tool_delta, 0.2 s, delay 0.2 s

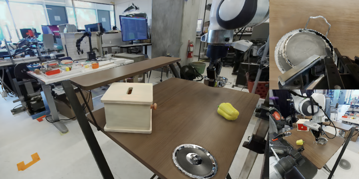R 330 221 586, 1 100 0, -66 1 -75, 9. Camera 287, -1 37 93, 100 4 0

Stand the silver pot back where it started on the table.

R500499540499499501491
